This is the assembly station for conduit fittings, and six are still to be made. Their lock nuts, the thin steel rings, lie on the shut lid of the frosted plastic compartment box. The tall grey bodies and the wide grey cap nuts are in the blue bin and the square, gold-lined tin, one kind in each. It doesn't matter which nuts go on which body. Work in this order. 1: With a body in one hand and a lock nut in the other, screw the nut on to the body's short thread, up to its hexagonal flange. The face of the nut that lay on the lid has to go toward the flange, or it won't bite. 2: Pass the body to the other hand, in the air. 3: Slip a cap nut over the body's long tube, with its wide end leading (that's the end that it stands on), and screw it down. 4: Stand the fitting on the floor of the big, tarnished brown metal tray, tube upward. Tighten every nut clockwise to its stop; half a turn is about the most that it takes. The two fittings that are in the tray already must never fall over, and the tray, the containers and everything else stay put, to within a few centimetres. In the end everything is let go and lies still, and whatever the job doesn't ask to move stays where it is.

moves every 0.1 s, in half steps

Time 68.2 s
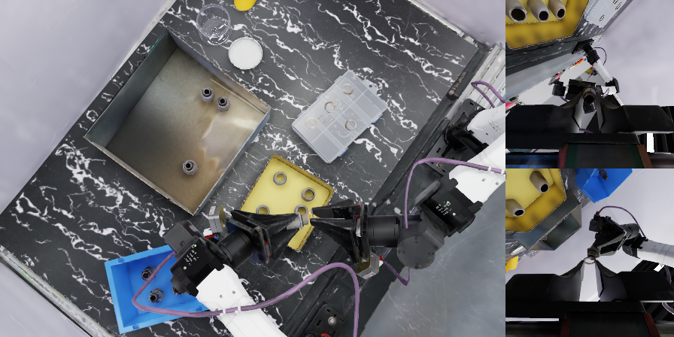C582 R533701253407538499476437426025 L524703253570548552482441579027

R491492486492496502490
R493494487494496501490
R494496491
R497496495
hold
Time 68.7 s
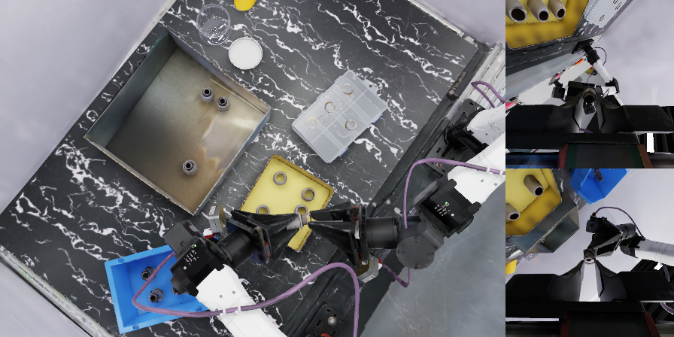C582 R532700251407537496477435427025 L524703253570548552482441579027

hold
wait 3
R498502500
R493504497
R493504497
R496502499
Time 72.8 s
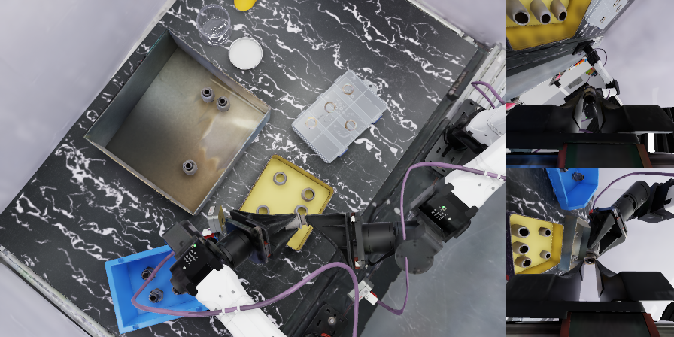C582 R531702251406533495467406495025 L523704253570549552482441579027

R503518505 L502496500
R503518505
R503518505
R503518505
R497514505511498495490
R493508506519494494490
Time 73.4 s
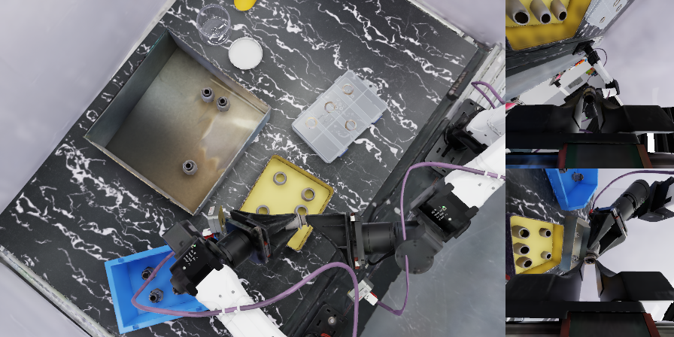C582 R531702251406533495467406496025 L523704253570549552482441579027

R491510506525490500490
R491510504528488506490
R491512504526484517490
R493516506526482525490
R493516506528480531490
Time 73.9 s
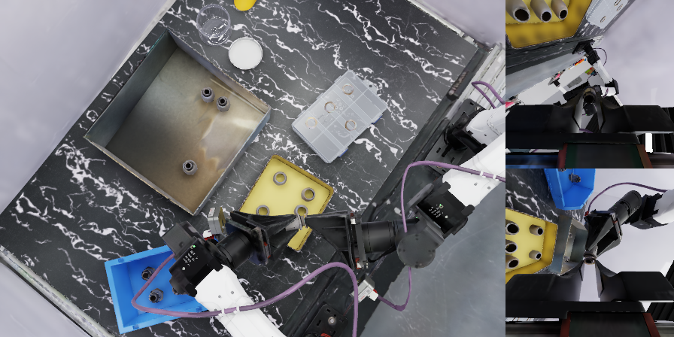C582 R530701251404526491476405482025 L524704252570549552481442579027

R494514508530482532490 L501500504
R493512506530482534490 L501500504
R493508506531484536490
R493502504530484534490
R494500501531486530490
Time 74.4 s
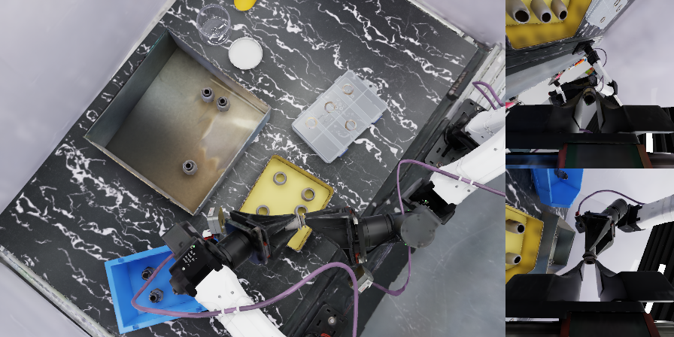C582 R529702251402509485496405468025 L523704252570549552481442579027

R496496501528490522490
R498494500524492515490
R498494500516492509490 L503498503
R498494500510492506490 L502498502
R498496498505494505490
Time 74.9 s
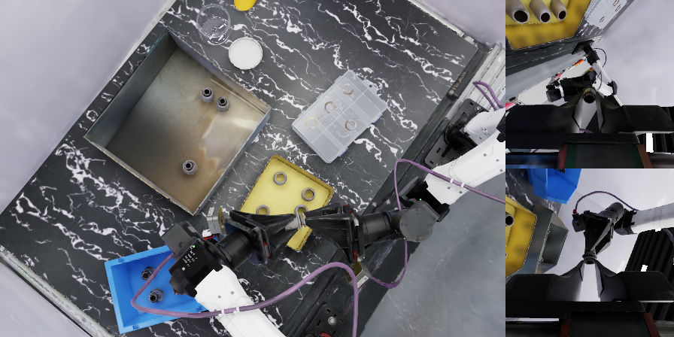C582 R529702251401504484504410456025 L523704253570548553481442579027

R498496498503494503490
R498496498501494504490 L504502501
R498496498501494504490 L504502501
R498496498501494504490
R498498498501494504490
R492510500472498496490
R484522504444504490490
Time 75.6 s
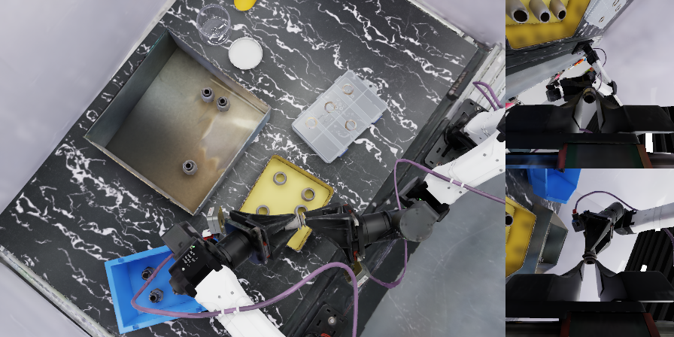C582 R529702251401503484504409459025 L523704253570548553481441579027

R485526499409506480490 L504502501
R487528497389506470490 L504502501
R492524494379506466490 L508500500
R496522493379502464490 L510498498
R500520492378500462490 L512498499
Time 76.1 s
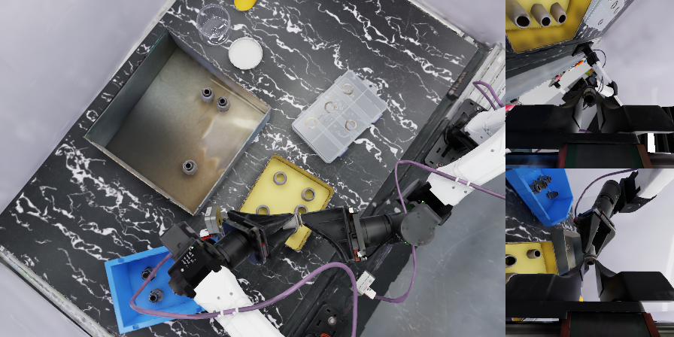C582 R528702251401504486493402521025 L522704253569549554481441578027

R500516490377500465490 L510498500
R500514490375498463490 L510498500
R500510490373498465490 L510498500
R500508490373496465490 L510498500
R500504490371496466490 L510498500
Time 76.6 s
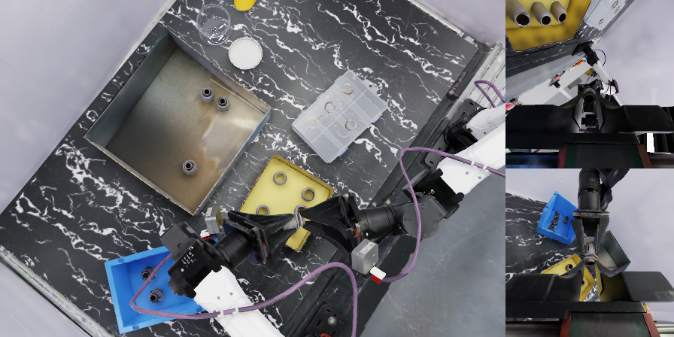C582 R528701251402508484483443580025 L522704253569549553481441578027

R500500490372496468490 L510498500
R500494490370496468490 L510498500
R500490490370496470490 L510498500
R500486490371496472490 L508498500
R502482491371496474490 L508500500
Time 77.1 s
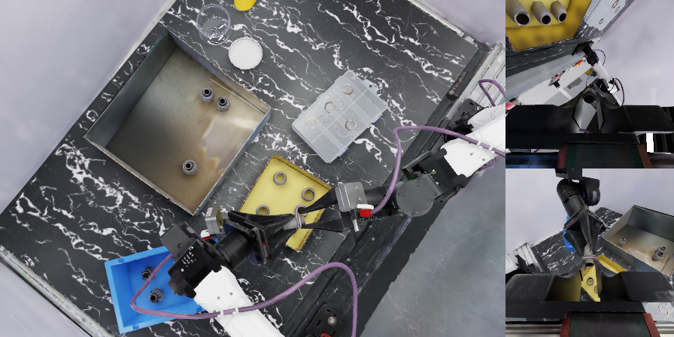C582 R527700252403511480482515597025 L522704253569549553481441579027

R503476493369496477490 L509500502
R503474497366496479490 L509500502
R502470500366498481490 L509500502
R502470502365500484490 L509500502
R501468504365502484490 L509500502
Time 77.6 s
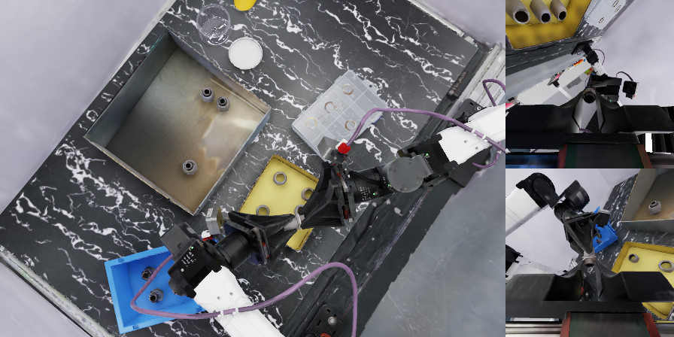C582 R527700253404511474492578562025 L523703252570548553480442579027

R499468506365504486490 L507502503
R496470511365504486490 L505504503
R497470513365506486490 L505504503
R495470515365506486490 L505506503
R500500500500500500490 L505506503503504503490
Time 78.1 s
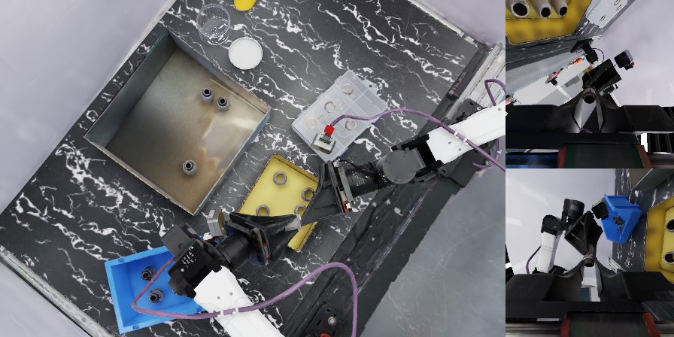C582 R527701253404506471506600499025 L523703252570548552478444580027

R500500500500500500490 L503506505506504507490
R502498502517500502490 L503506505508506506490
L501506506506504507490
L501506506506504507490
R501490504477502497490 L501506506506504507490
R501482504451502493490 L501506506506504507490
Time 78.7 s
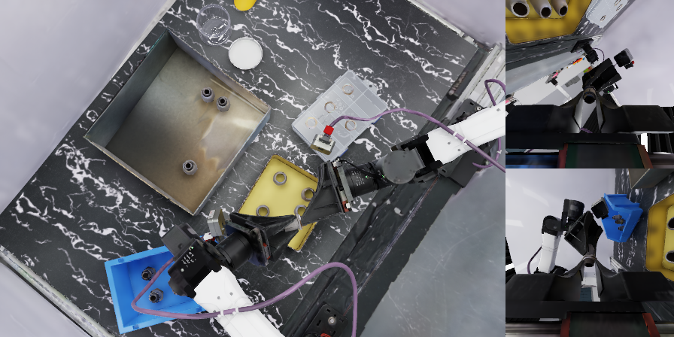C582 R527701253404506471507600498025 L523703252571548552478444580027

R501484504436504490490 L501506506506504507490
R501486504430504489490 L501506506506504507490
R503496503438504490490 L501506506506504507490
R502508502448504489490 L501506506506504507490
R502506502464504494490 L501506506506504507490
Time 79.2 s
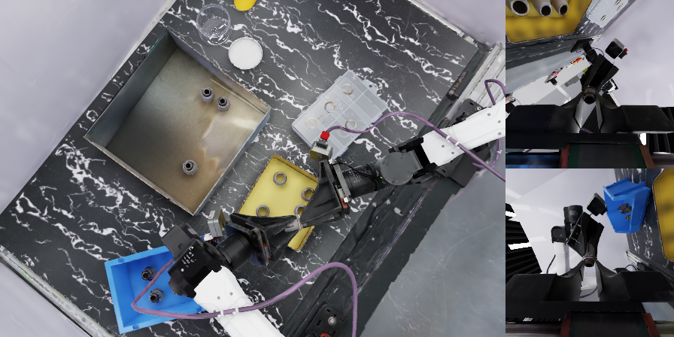C582 R527701253405505470514594470025 L524703252571548552478445581025

R500500500500500500490 L501506506508506508490
R500500500500500500490 L500506508510506508490
R502500500 L500504508510506508490
L500504508510504508490
R507500505502508498514 L500504508510504508490
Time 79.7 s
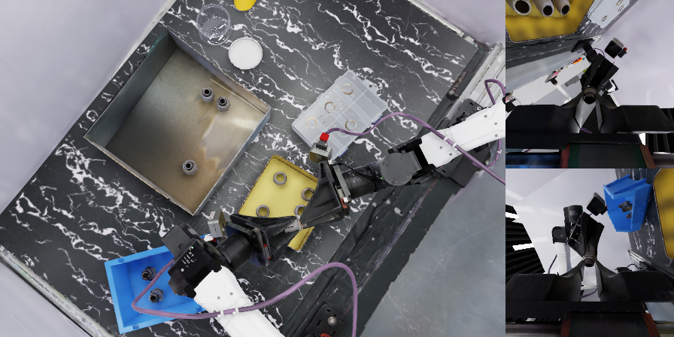C582 R527701253405504470514594468025 L524703252571548552478446581025

R510502510501516496514 L500504508510504508490
R516502515501516496513 L500504508510504508490
R517500521502514498500 L499508506508504508490
R515500521502510500500 L497510505509504510490
R512502516502508500500 L493512504507504511490
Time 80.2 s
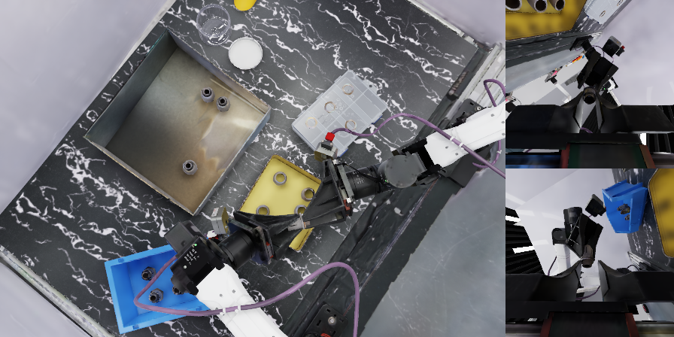C582 R528701253404506474514594468038 L525702253572546552478444580025

R509502512500508500500 L490512502505502511490
R509502512500508500500 L490512502502500510490
R510502510 L492510500499500506490
R512502508 L492510500
R512500506 L493508497
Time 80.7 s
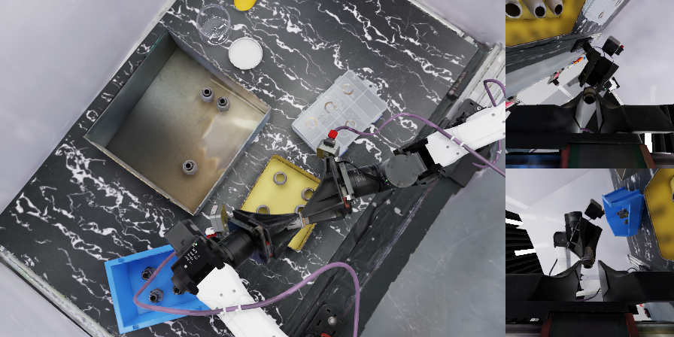C582 R528702255403507478514594468038 L525703253571547552481441579025

R509496502 L493508497
R505496497 L496506499
R503500495 L496504499
R503502495
hold
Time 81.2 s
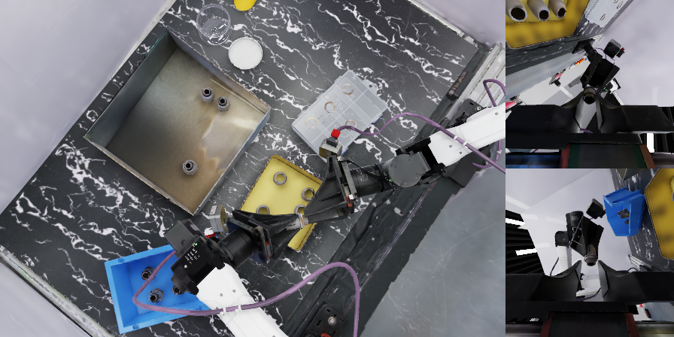C582 R529702256403506478513594468038 L524704253571548552482442579025

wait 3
R501500496499502504500
R503500493499506506500
R503500493499506506500
R498500498499506504500
R493504506500506502500
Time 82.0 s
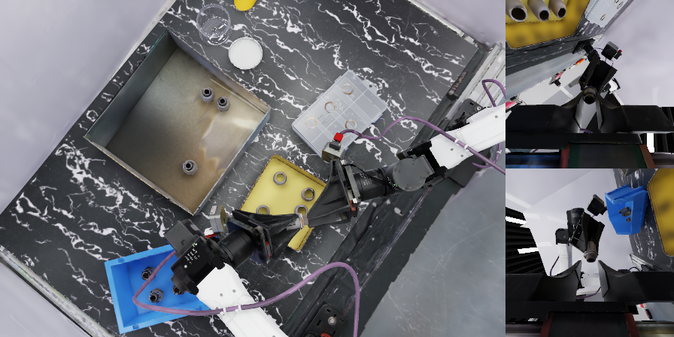C582 R530701254402504479511594467038 L524704253571548551482442579025

R493506506
R493508504
R495508503
R494508501
R496502501
